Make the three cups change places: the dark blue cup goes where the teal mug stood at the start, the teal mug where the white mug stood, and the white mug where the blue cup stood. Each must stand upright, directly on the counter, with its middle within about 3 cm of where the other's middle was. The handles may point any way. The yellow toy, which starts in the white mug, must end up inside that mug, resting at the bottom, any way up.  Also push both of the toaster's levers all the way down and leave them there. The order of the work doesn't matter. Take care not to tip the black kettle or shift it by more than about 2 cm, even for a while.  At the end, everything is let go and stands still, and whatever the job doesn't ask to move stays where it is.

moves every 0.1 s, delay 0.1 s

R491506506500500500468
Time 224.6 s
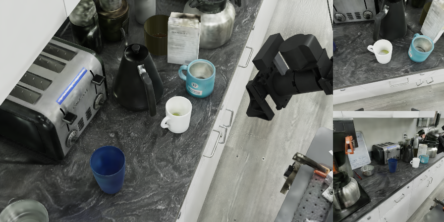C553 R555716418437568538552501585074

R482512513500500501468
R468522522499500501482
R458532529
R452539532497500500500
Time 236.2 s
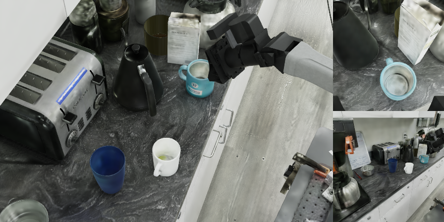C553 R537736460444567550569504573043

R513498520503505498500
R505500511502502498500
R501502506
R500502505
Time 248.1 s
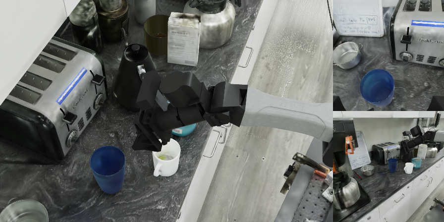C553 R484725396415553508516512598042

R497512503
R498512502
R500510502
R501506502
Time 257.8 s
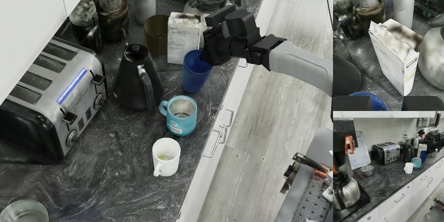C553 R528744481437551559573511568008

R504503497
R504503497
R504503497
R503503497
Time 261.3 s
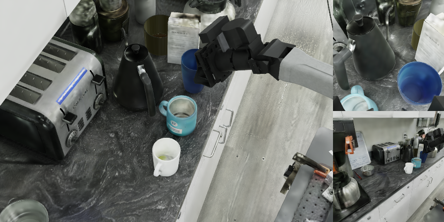C553 R524734451432559544559509580043

R489491427503484503500
R489492428503484503500
R490493430503485502500
R491493432503485502500
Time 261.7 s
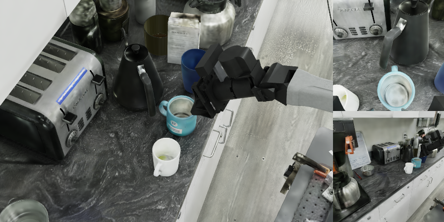C553 R521736427426560530543508590043

R493492444503488503500
R497491457503491503500
R500489478503496503500
R502487494503500503500
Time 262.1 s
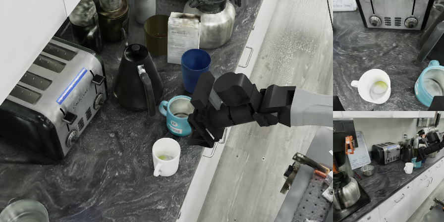C553 R517738408423560519528507596043

R503486500502501504500
R504486500502501504500
R503486499502501504500
R504487499502501503500
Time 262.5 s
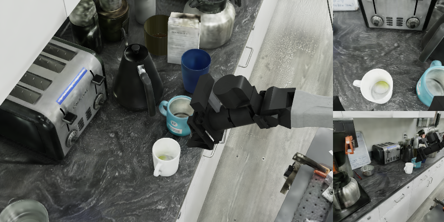C553 R517738407422560519528506596043

R503488499501500503500
R502493499
R501498499
R500503498
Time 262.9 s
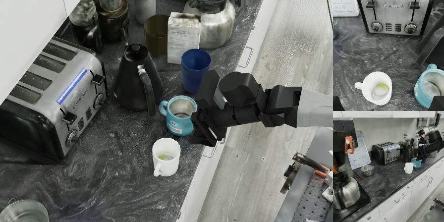C553 R518734407420557521529506596043

R500504498
R500503499
R500502499
R500502499
R500502500
R500502500
R500502500
R500502499
R486503504
R472505509
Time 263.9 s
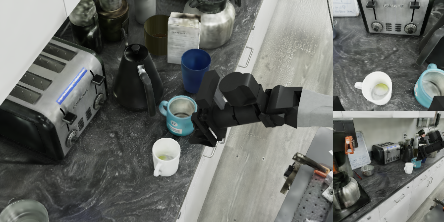C553 R518734407421557521529506596043

R469505510
R466510511
R466512511
R465510511
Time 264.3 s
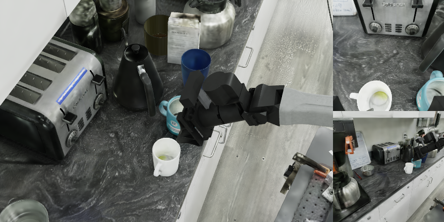C553 R510738410422559520529506596043

R472519509
R481527506501501503500
R487532505501501503500
R491536504
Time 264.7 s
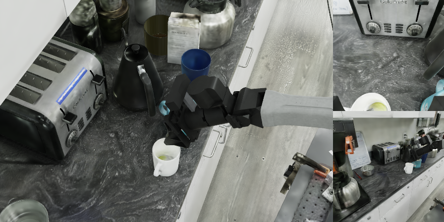C553 R503745412422559520529506596043

R492528503
R492515503
R492503503501500503500
R494504503
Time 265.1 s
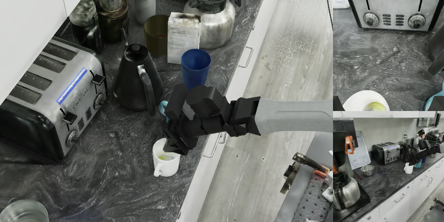C553 R503752412422559520529506595043

R496505502
R497507501
R498507501
R499506501500500499460
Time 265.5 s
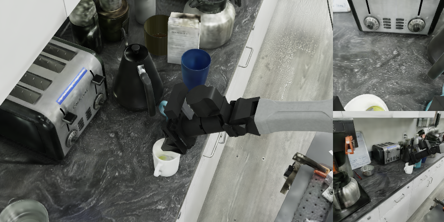C553 R502752413421557521529506595043

R500504501500500499460
R500501500500500500472
R501502500500500499489
R501502500500500499489
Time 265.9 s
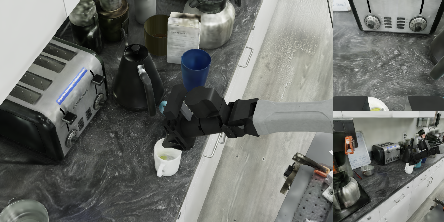C553 R501753412420557520529506596011

R501502500500501499489
R501493500
R501485500
R502472501
R501460501
R498462502501500502491
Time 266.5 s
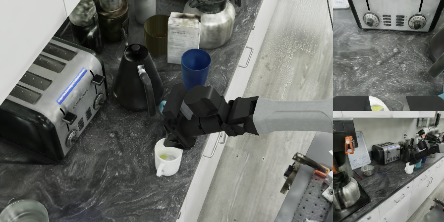C553 R502752412423560520529506595010

R496467501501500504491
R496476500501500504491
R497479500501500504491
R495477501501500506491
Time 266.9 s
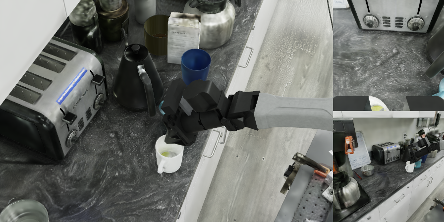C553 R503749412424562520530505595010

R493475502502500507491
R492475501502500507491
R493477501501500506491
R496482501501500505491
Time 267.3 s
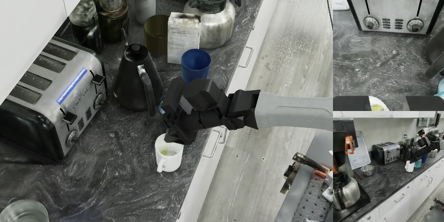C553 R502747413423561521530505595010

R499489500501500503491
R500494499
R501494500
R501494500
R501494500
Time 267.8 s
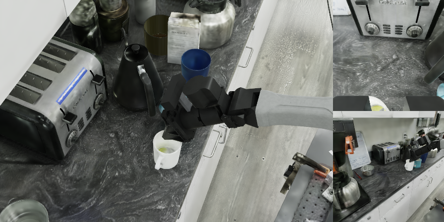C553 R501744413422559521530505595010

R500497500
hold
R500503500
R501504500
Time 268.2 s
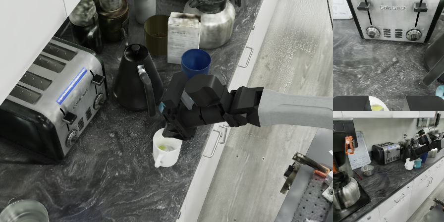C553 R501742413421557521530505595010

R501504499
R501504499
R501504500
R501504499
R500503499
R500502500
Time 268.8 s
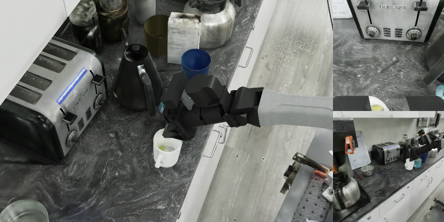C553 R501743413421558521530505595010

hold
hold
R484500493500498500491
R469499487500496500491
R448498478500493500491
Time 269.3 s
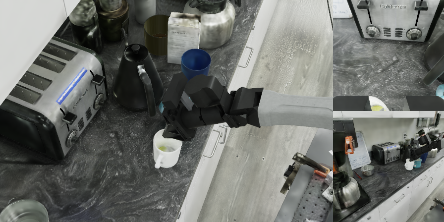C553 R500742412421557521529505596010

R436502473499492499491
R437510472498492496491
R444517474498493494491
R461526483498495492491
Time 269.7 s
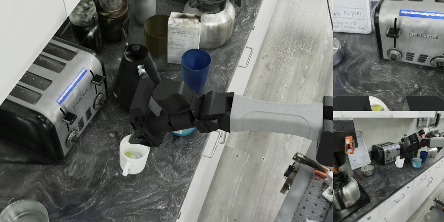C553 R478737403416552514519505598010

R475533489498497491491
R488540496497499490491
R492543501498500491491
R493544503498500492491
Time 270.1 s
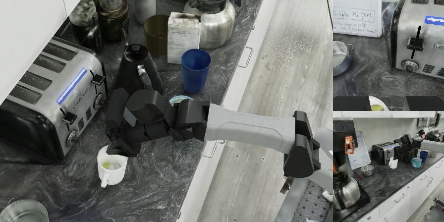C553 R467741398416553510515505599010

R493542503498501494491
R494531503499500496491
R496521502
R497515502
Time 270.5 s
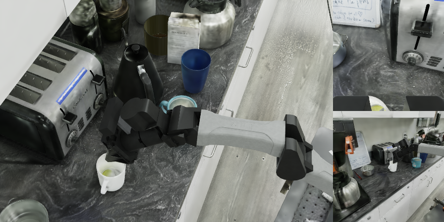C553 R466749399418557510515505599010

R497515502
R498516502
R498516502
R499516502499501497491
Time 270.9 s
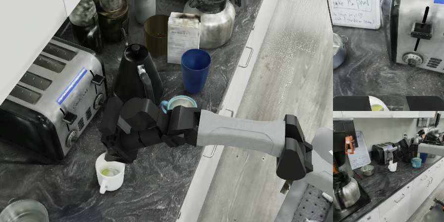C553 R465749399418556510515505599010

R499515502499501497491
R500510501
hold
hold
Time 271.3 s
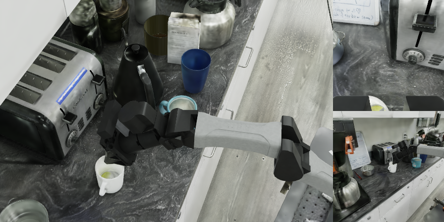C553 R464752399419557510516505599010

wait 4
R502502500
hold
R502501500
hold
R501501500500500499517
